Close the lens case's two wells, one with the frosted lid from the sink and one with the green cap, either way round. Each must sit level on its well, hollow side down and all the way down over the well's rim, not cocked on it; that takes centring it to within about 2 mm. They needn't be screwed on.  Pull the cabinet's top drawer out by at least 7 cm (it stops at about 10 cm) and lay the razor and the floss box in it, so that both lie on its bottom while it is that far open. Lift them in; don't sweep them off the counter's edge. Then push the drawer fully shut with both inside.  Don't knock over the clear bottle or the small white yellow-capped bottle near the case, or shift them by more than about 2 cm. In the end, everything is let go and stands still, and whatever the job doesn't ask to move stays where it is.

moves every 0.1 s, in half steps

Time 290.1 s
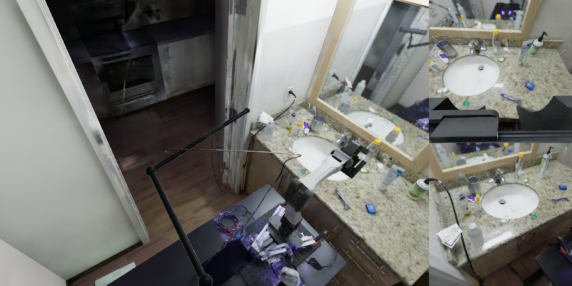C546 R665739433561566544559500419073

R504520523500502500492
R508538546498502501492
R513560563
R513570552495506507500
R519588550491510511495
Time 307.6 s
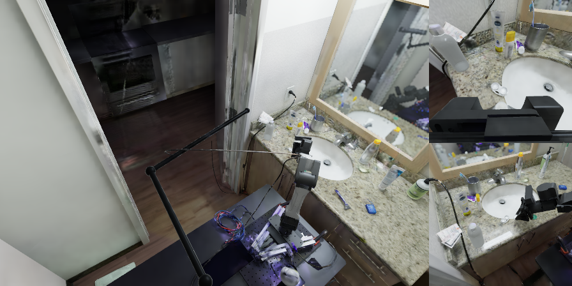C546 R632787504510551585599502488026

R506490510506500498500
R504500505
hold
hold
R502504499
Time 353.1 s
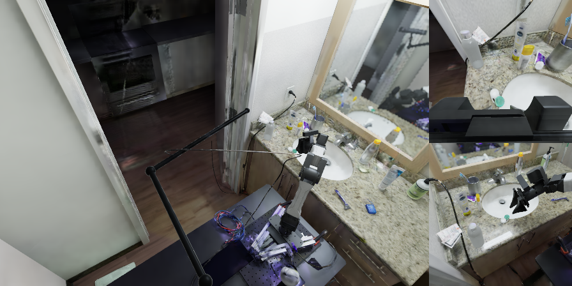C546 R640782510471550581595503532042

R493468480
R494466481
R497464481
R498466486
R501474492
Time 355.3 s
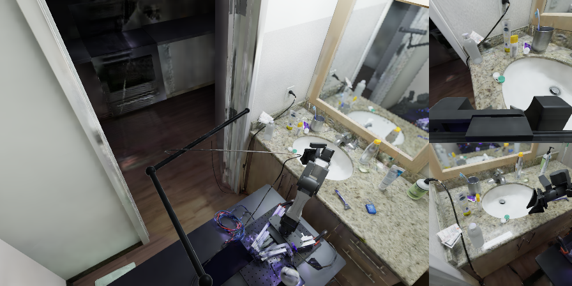C546 R641782486483545588598514512042

R526472451526530517500
R524476455524528516500
R526474451524528516495
R524474448524528516495
R522474449522526516500
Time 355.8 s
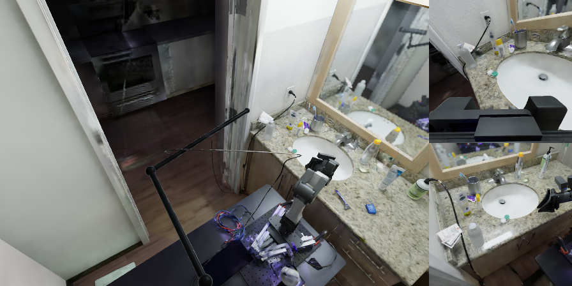C546 R644782471497536593596526493035

R522476446522528516500
R522476443522528516500
R519482446522526516500
R521482442520526517500
R521482439520526517500
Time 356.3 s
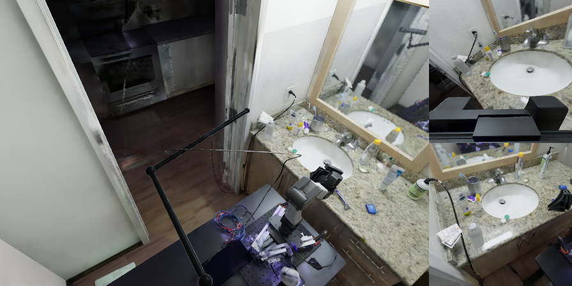C546 R647782456513529595590537477036

R520484443519524516500
R517484440519524516500
R517488437520524517500
R517490440517524517500
R517490437519524518500
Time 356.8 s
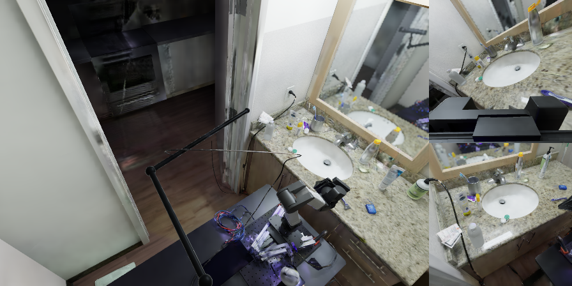C546 R651782441529523593579549463036

R516490436519522518500
R514490437517522517500
R513494436517520517500
R510494433517520517500
R509498437516520518500
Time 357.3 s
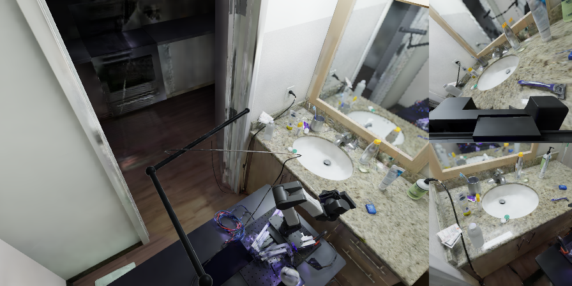C546 R655782425546519587565560453036

R507502435516520521500
R506506434518520524500
R505512435517520525500
R502518435518518530500
R500524436519518531500
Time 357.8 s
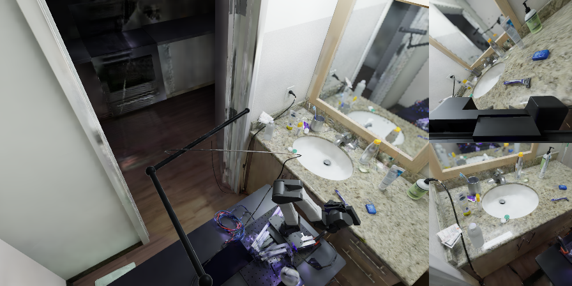C546 R658782410560517578550568447036

R504526438519518531500
R510524436517520525500
R516520430515520524500
R521514429513518518500
R529518427513520518500
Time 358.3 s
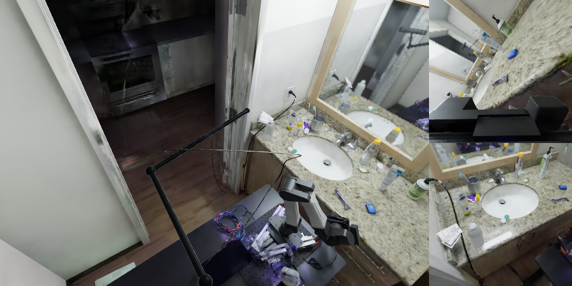C546 R658787397569520569529580448036

R533524429513522518500
R531526438511520519500
R540530436511524519500
R552532431511528519500
R551534434507528518500
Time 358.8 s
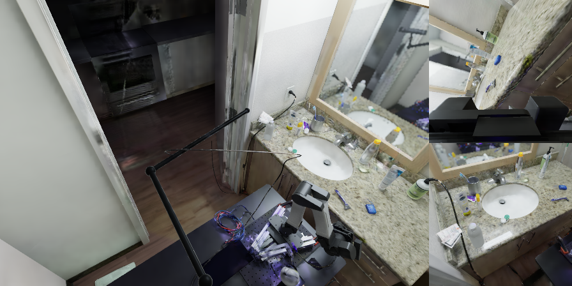C546 R662794386576523561509588454036

R562536425504532517500
R571536417503534516500
R571534420502534514500
R571540417500536516500
R573542416502538517500
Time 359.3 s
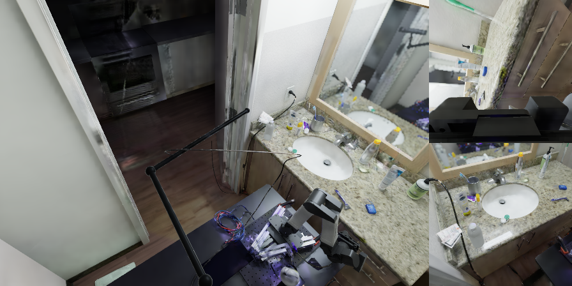C546 R669801377582530550491591460036

R568540420503536516500
R568542417503538516500
R565540420503538516500
R564540421503536516500
R550530435501528513500
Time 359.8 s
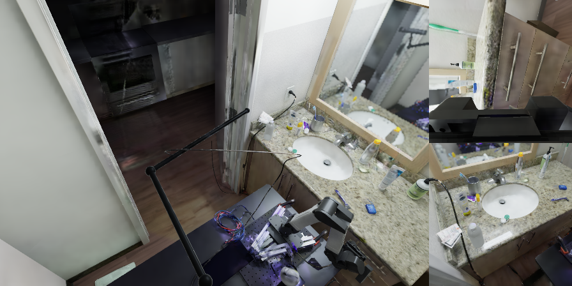C546 R678807367585537537474591467036

R545528442501526510500
R539528447501524510500
R538532449504524510500
R536530453502522509500
R534524454501520507500
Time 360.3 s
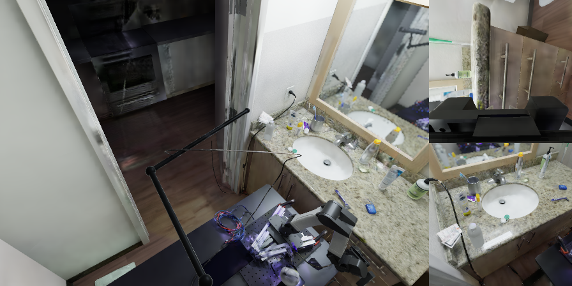C546 R681810362586542531466590473036

R534522457500518506500
R533522458498518504500
R531524460500516506500
R530524461500516506500
R528520465498514504500
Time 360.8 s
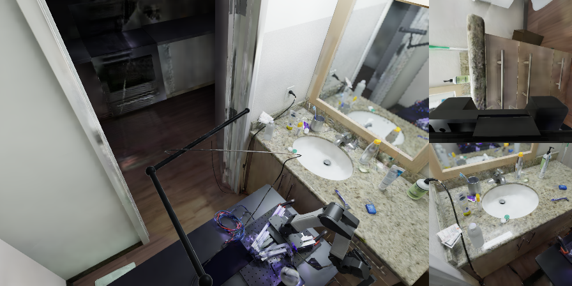C546 R684812359586543527463589475036

R523518472498512504500
R519518476500510503500
R519518476500510503500
R519518479500510503500
R520516477498508501500
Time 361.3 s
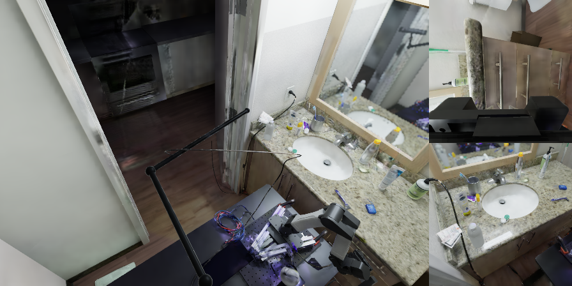C546 R685813358586545525460589477036

R516512481497508500500
R514504485496504498500
R509500492
R505498496
hold
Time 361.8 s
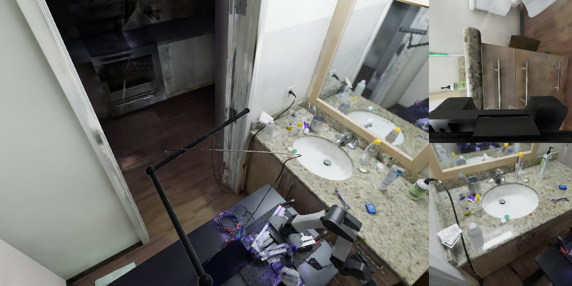C546 R687814355587545521460589476036

R498502504
R498502504
R497502503
R497502503
R497502503
R498502504
R497502503
R497502503
R497502503
R498502504
R498500504
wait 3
R519510507
R540520510
R557528511
R569522509
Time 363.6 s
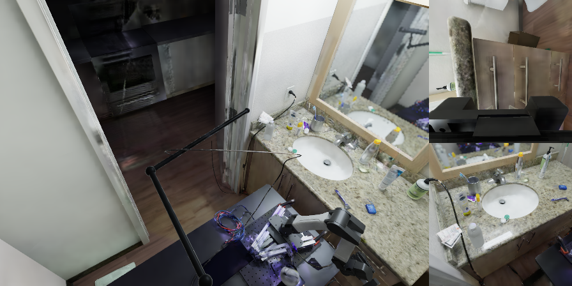C546 R690819358585546525458588478036

R564510500496506495500
R554504493495508494500
R538498488495508494500
R526496488496506495500
R519492489496504495463
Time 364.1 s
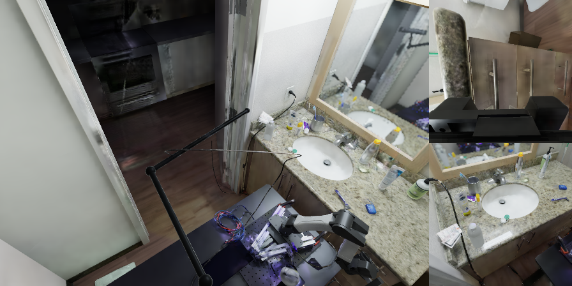C546 R696821359586546523459588478029

R519492491496504495463
R515494493497504497477
R508506491497506503492
R508506491497506503492
R508506491497506503492
R482506476497506503492
R456506461497506503492
R452506463497506503492
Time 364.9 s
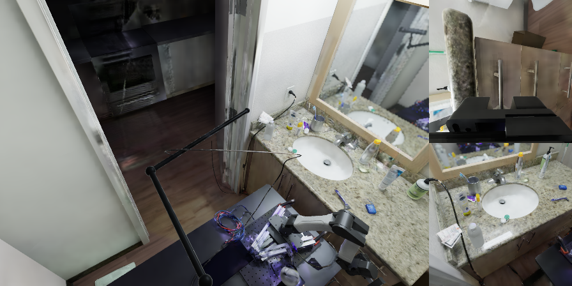C546 R696819358587543526463590477007

R429506448498506504493
R417506445497506505493
R424506449495506507493
R428506451494508508493
R438506456494508508493
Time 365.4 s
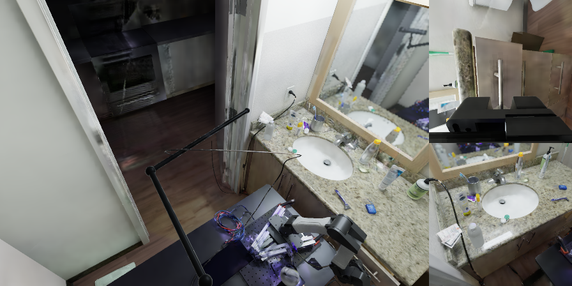C546 R685819352587540527465591478007

R443506459494508508493
R449506462494508508493
R457506469492508509493
R462504472492508509493
R466504474492510509493
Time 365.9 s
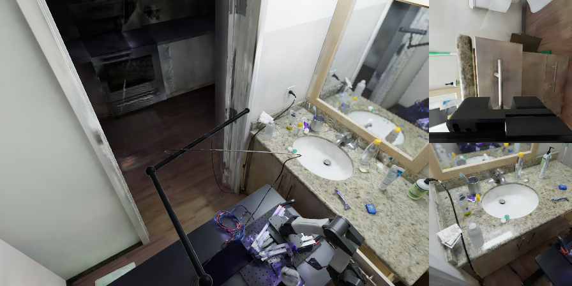C546 R679819348587540527465591478007

R466504474492508509493
R466504474494508508493
R466504474494508508493
R468504475494508508493
R473504478494508508493
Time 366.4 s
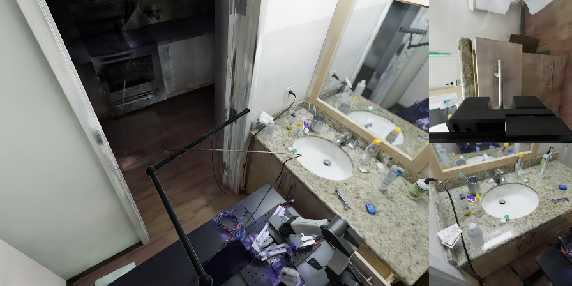C546 R676819346588540527465591478007

R479504481494508508493
R484504485494508508493
R484504485494508508493
R486504483494508508493
R484504485494508508493
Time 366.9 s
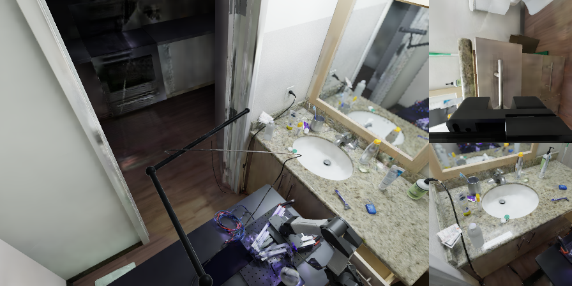C546 R675819346587541526464591478007

R487504485494506508493
R488504486495506507493
R488504486495506507493
R488504486495506507493
R488504486495506507493
R488504486497506505523
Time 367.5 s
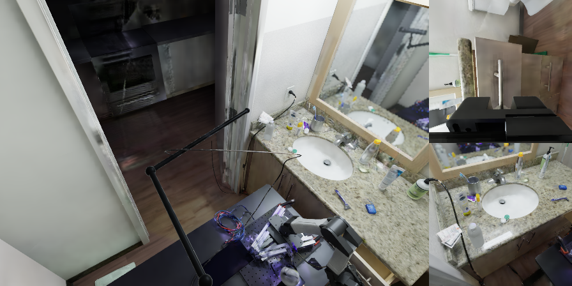C546 R675819346587542526463590478008

R488504486497506505523
R490504488497506505520
R498494501
R502492509
R502494509
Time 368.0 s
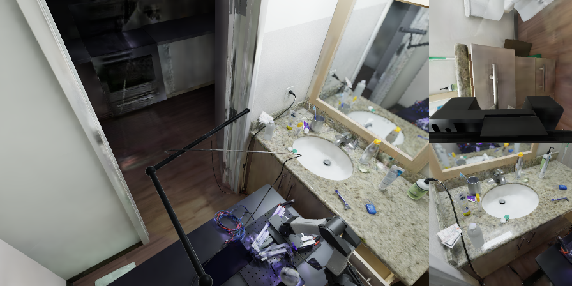C546 R673821342587546521459588477030

R502494509
R501494507
R480484501
R459472493
R457442493
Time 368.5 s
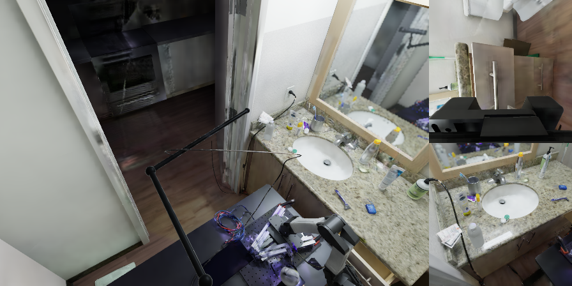C546 R670819342586547520457587477030

R462416493502496496500
R484400522495482494500
R500396543489468494500
R512408553485458495500
R519418558482452494500
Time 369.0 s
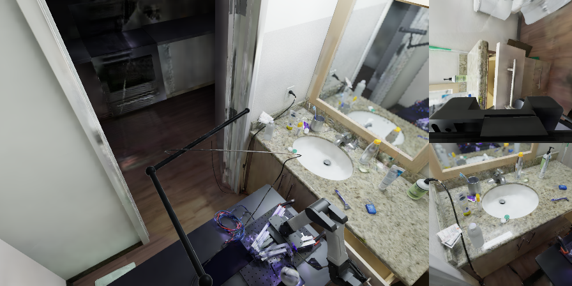C546 R667803343584549522460585465030

R518432561481452493500
R514442562479452494500
R513450558478452493500
R515454553475452493500
R517462547474452491500
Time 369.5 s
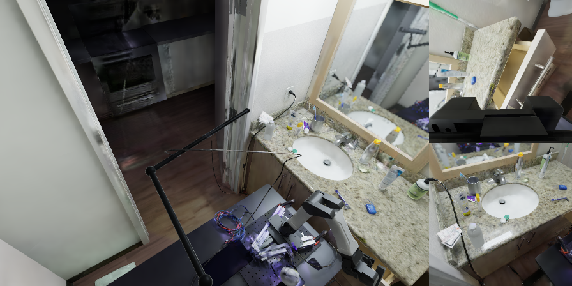C546 R669792356575552542478578441030

R517468547474452491500
R517474544472454490500
R515478542471454488500
R517480541473454487505
R520480538471452485505
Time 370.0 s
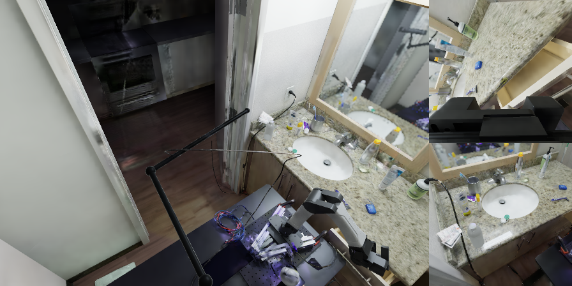C546 R671789365562556555503568427032

R523480536473452484500
R523484536474452483500
R521488537477452483500
R520494538478452484500
R520496538478452484500
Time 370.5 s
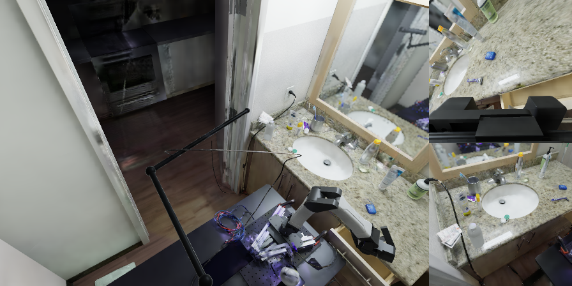C546 R674786374549560563533554423034

R523500538481452484500
R523506538483452486500
R524510537483452486500
R523512538485450486500
R523510538485450486500
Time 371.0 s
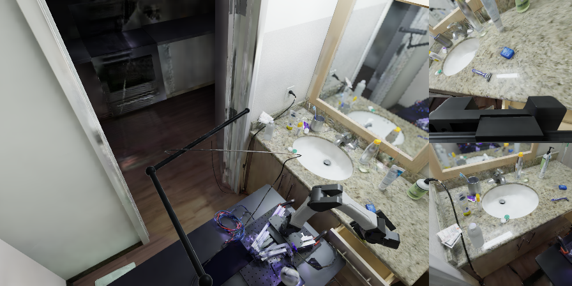C546 R677785382534563569561540432034

R524510537487450485500
R523510538488450484500
R523512538488450484500
R523514541488450484500
R523514541490450482500
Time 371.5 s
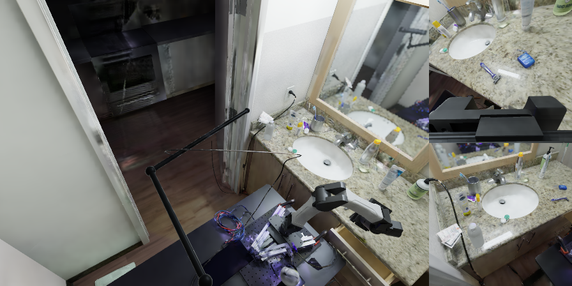C546 R679785390518567572584527453034

R525514541491448484500
R526516539493448482500
R527516540494448484500
R523518541496448483500
R521516543497448484500
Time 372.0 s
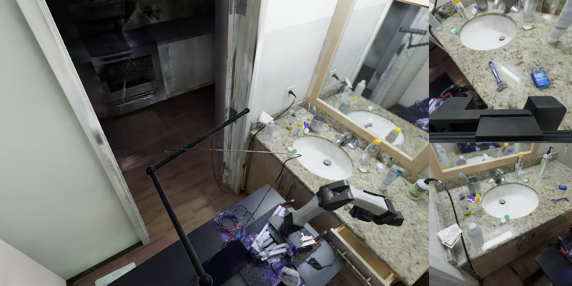C546 R683785398503569572597515483034

R516516528498464489500
R518516527499466490500
R517516525498468491500
R521518527499468490500
R517518522500476494500
